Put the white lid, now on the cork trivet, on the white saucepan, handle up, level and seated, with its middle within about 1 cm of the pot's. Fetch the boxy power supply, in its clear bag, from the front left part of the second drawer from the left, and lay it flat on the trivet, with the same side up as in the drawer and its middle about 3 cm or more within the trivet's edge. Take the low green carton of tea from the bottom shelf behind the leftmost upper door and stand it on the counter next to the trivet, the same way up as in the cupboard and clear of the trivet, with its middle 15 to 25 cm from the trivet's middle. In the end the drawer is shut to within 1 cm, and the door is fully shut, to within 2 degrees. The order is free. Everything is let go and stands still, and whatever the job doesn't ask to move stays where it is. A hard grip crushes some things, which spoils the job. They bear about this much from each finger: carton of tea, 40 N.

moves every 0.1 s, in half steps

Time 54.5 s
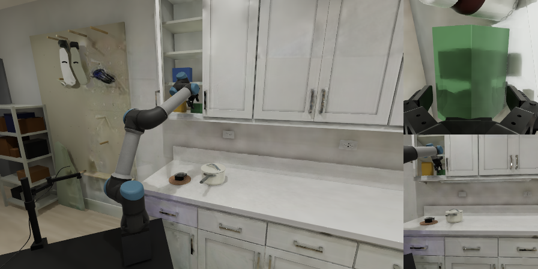C513 R491526652535577554458564436085

R509512523
R512518526
R511522521
R506514510
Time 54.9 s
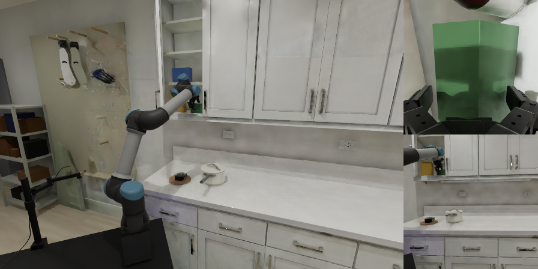C513 R493529655535577554458564436085

R501508504
hold
hold
hold
hold
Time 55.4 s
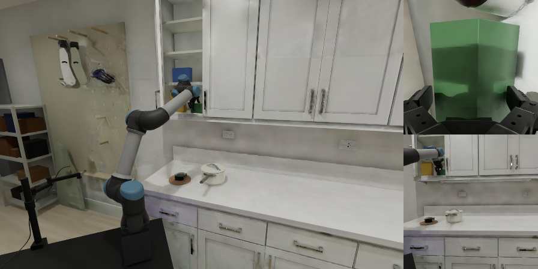C513 R493530656535577554458564436085

R500498500500502500485
R500498500500502500485
R500496498500500500474
R500498498500500500482
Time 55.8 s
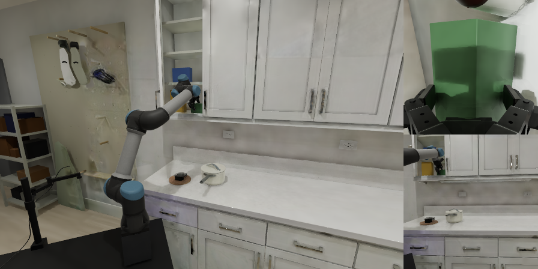C513 R493529656535577554458564436075

R492492492500500500476
R483486484500500500476
R473478475498500500467
R468474470498500500468
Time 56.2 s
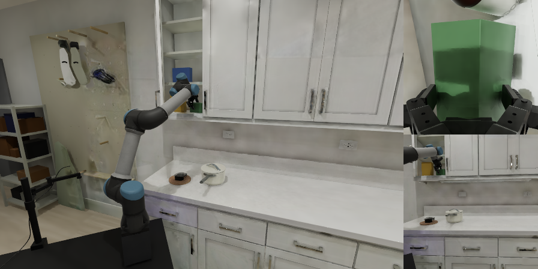C513 R490526653535577553458564436072

R470474472500500500462
R474476473502500500463
R483486484500500500463
R492492492
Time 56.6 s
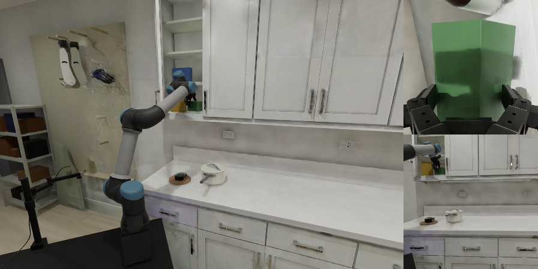C513 R486523649535577553458564436072

hold
hold
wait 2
R495498488500492500490
R491498477500484500490
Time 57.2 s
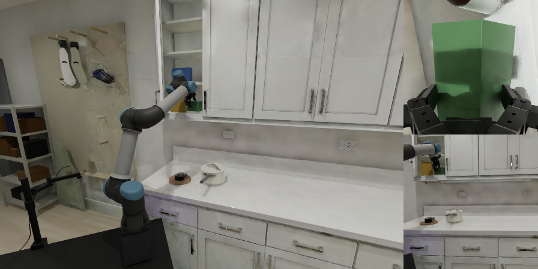C513 R485523648534577554459564434071

R477498449500466500490
R470496427502454500490
R462494409502444500490
R461492404502442500490
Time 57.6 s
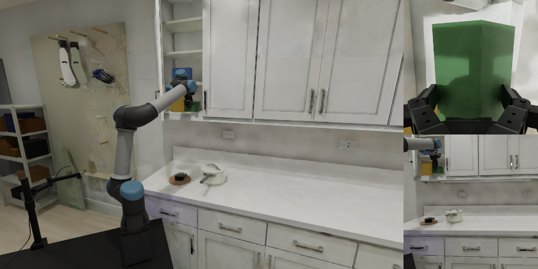C513 R480523637519577561477564427071

R472506395500454498490
R486520388500466498490
R504542382500484500490
R512552380500494500490
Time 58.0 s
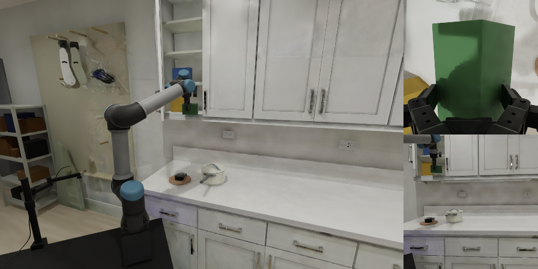C513 R477528614503577564496564423070

R516568382
R513576386
R510590398498500500490
R506600405
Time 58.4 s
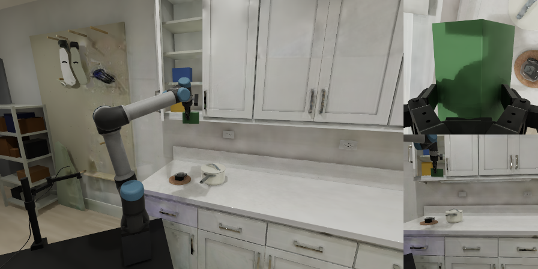C513 R479543594504577563495563423070

R503616418496502501490
R499628426
R496638441496502501490
R491644453496502499490
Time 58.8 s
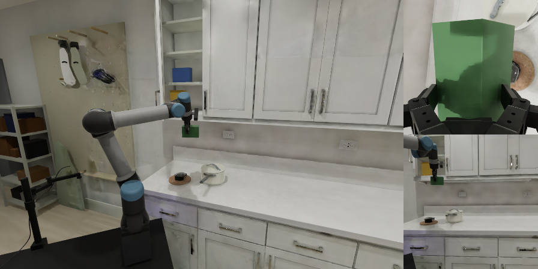C513 R478567582504579561494561421070

R488646464494502499490
R488648466494502499490
R489648469494502501490
R489650469494502501490
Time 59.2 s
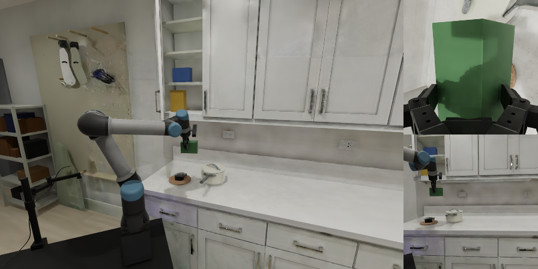C513 R476591576505581558494559419070

R489648471494502501490
R489650471494502499490
R492650475
R493652480496502499490
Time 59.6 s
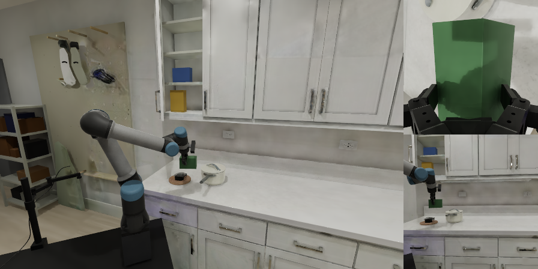C513 R474622571505583555493556417070

R495652485
R496654489
R498638493
R499620496
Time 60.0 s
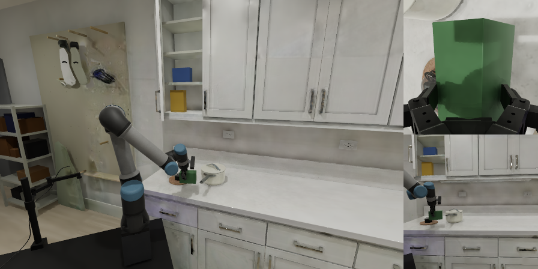C513 R473649570506584555493555417070

R500582498
R500556498
R500524498
R499510498
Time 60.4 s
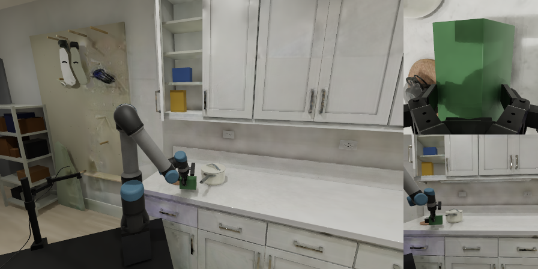C513 R473658569506584555493555417070

hold
hold
R500508500
R500514500
R500522500
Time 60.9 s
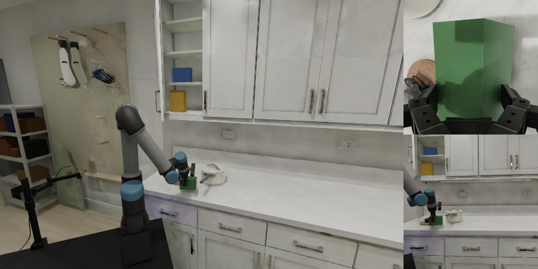C513 R473659569506584555493555417070

R499526498
R499526498
R498522500
R500512500
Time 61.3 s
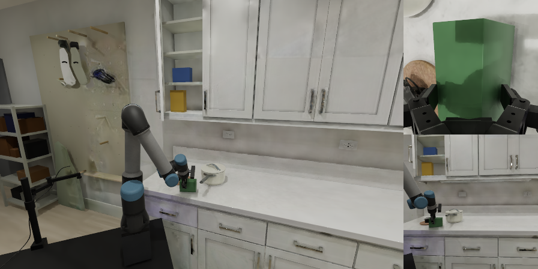C513 R473663569506584555493555417070

R500506500
hold
hold
R500502500500500502515
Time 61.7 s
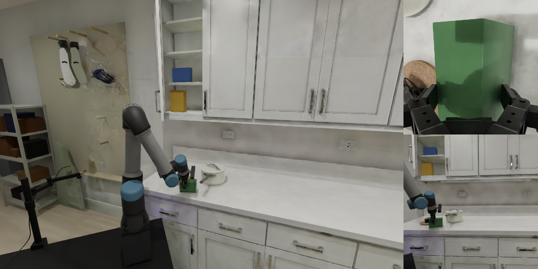C513 R473664569506584554493555417070

R500502500500500502515
R500490498500500500515
R499476494500502500511
R497444487498500500500
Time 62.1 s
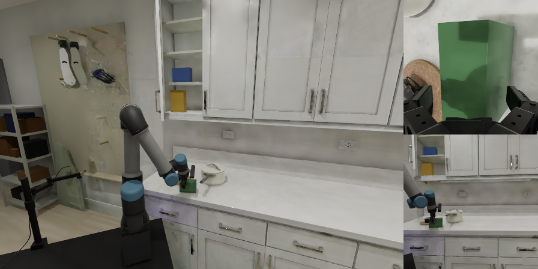C513 R473662569506584554492555417085

R494422480
R477400474496498491493
R459396472495498486493
R439392471493496480484
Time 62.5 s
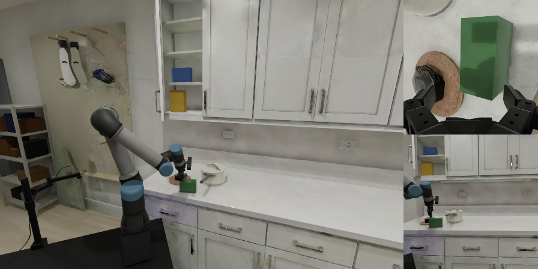C513 R467644564509585552496552415078

R429394471491494477490
R420390473488492472480
R420386475489492471489
R421380479489492469479
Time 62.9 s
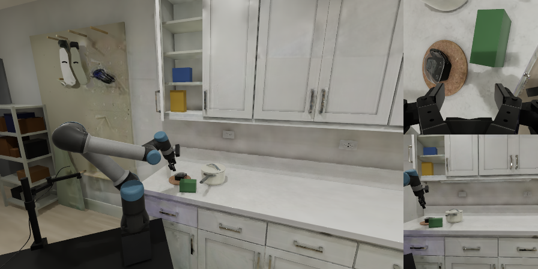C513 R453624559522586547508546412058

R424378484491490469489
R428372493489490467480
R431370498490488465490
R435368505490488463483
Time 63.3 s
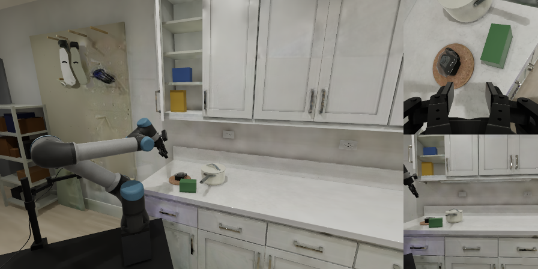C513 R440601558537582543523537410038

R438366510493486461491
R444364518493486461484
R449366523493486459492
R454364530493484459485
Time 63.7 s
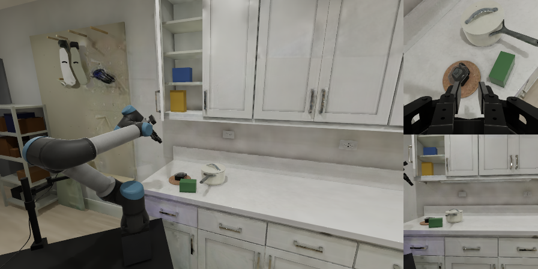C513 R431579560551574543537526411022

R455364534496484458492
R458364537496484458485
R458366537496484458492
R463382532494486464488
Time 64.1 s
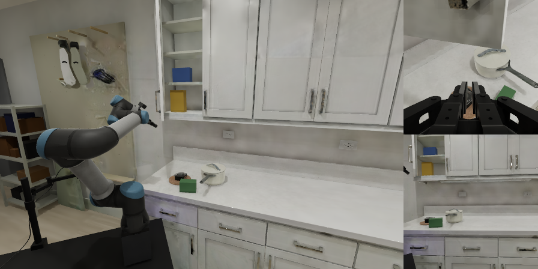C513 R422552568566558548553509416007

R468398529495486468494
R479432520497490479493
R485452513497494485500
R493478504499498494500
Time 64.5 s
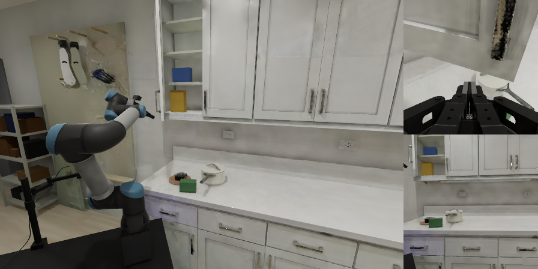C513 R419540571570550551558501419001

R498490501
hold
hold
hold
R510498500
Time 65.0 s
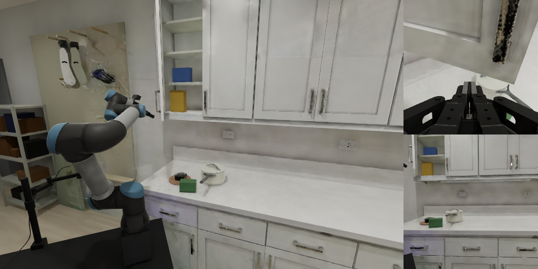C513 R419539571571549551558500419001

R522496503
R542496506
R554496507
R564498509500494498499
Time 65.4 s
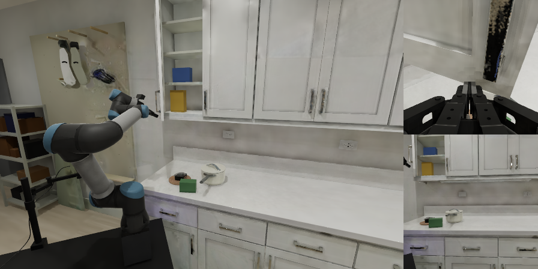C513 R426538573570549551559500419001

R563500511500490498499
R574502518503484497499
R585502522503482495499
R597500532505480495499
